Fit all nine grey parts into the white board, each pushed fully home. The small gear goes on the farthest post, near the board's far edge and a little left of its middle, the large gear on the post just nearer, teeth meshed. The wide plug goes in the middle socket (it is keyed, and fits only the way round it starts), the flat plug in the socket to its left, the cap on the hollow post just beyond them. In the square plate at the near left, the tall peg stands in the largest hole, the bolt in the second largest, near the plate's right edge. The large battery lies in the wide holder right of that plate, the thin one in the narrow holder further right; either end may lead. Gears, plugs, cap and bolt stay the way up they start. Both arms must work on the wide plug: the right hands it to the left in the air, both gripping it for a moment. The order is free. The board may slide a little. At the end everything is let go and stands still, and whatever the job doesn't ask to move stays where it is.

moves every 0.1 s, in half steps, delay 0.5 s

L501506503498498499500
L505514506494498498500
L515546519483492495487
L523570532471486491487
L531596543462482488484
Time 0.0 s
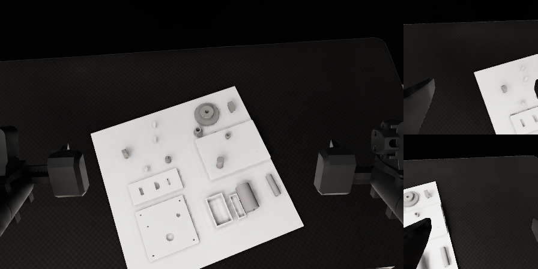C565 R559622301497563578600501502087 L434623299497563578600500504086

L533606548457480489491
L537612549456480488483
L539612550456480486490
L537612549456480486483
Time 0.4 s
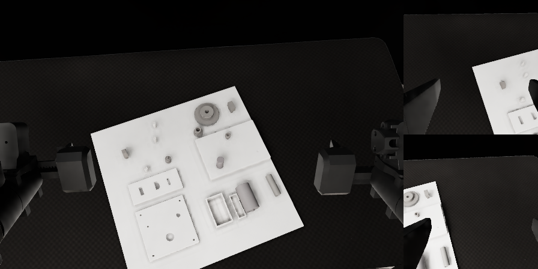C565 R559622301497563578600501502087 L437629301496569572600498508073

L537612549456478488491
L536602545459480489487
L535594542462482488494
L525568529473488492500
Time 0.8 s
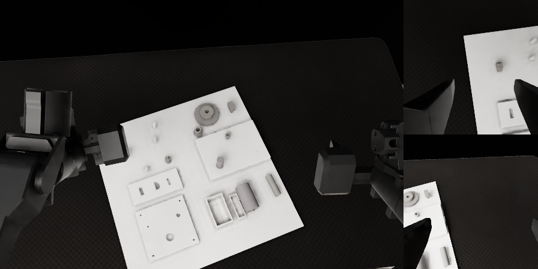C565 R559622301497563578600501502087 L444650311493588547597495523048

L514548517485494495500
L506524508
L501516503
L500506500
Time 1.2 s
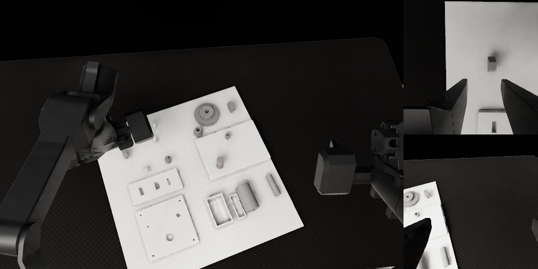C565 R559622301497563578600501502087 L451673320496598518592497538026

hold
hold
hold
hold
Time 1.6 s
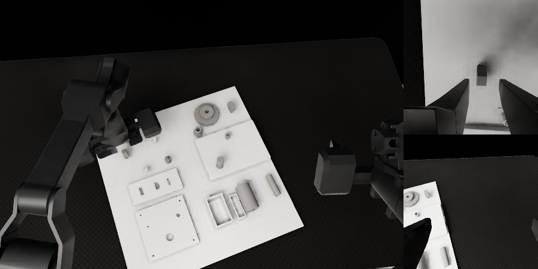C565 R559622301497563578600501502087 L453682323498600508591498542026

hold
L500502500500502500500
L501508498499506502500
L501518498499508502494
L499526497499508502494
L498522499
L501520498
L500510500
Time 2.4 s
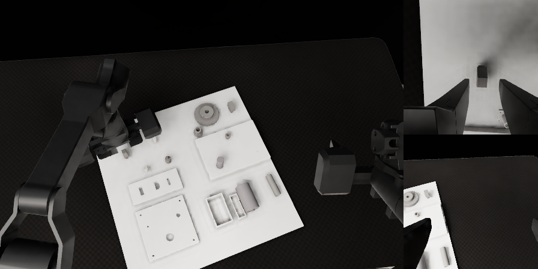C565 R559622301497563578600501502087 L453682323498600508591498542026

L500504500
L500500500500498500480
L500500500500500500480
L498502499500500500493
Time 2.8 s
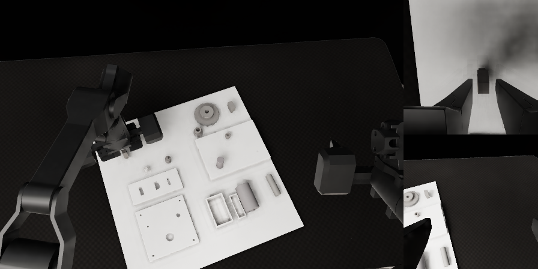C565 R559622301497563578600501502087 L453686322498600508593498537020

L500502500500500500494
L501502498498500499494
hold
hold
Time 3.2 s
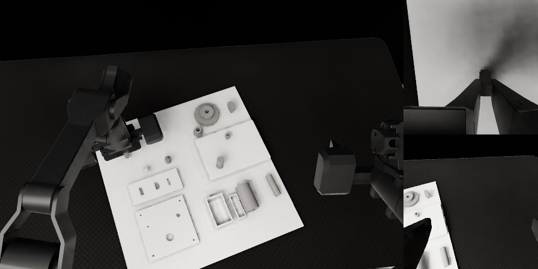C565 R559622301497563578600501503087 L453687322498600508593498538007

hold
hold
hold
L500496500
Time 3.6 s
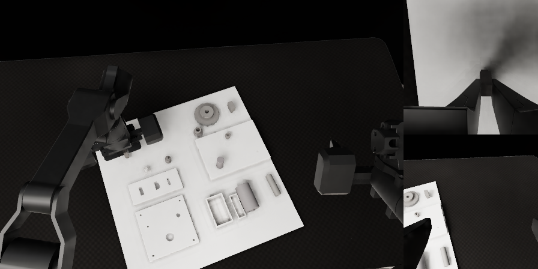C565 R559622301497563578600501503087 L453687322498600508593499538007

L500490500
L503484490
L510478482
L527482448
L540488418
L548494406500502500494
L545494409500504500494
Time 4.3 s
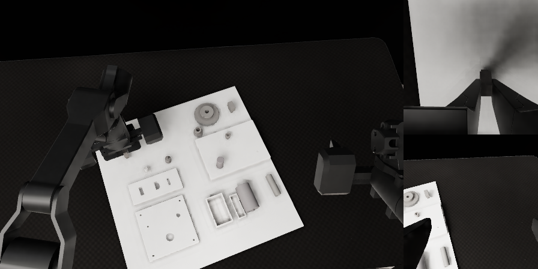C565 R559622301497563578600501503087 L453686322498600507593499538007

L529502442
L515508473
L504508493
L501506498
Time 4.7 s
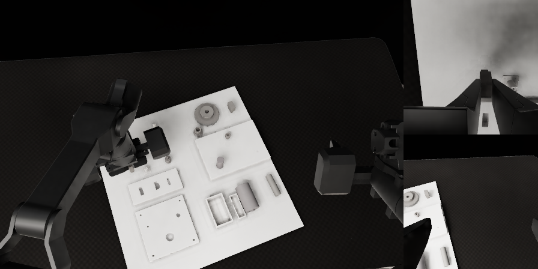C565 R559622301497563578600501503087 L459683310499600507593499537007

hold
hold
hold
hold
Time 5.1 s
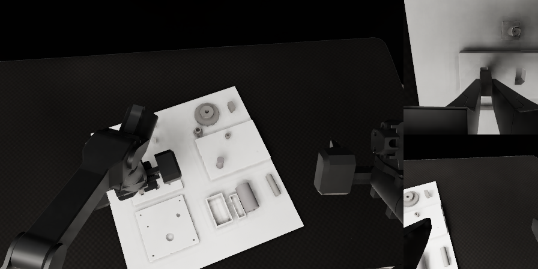C565 R559622301497563578600501503087 L464684300498600507593499536007

hold
hold
hold
hold
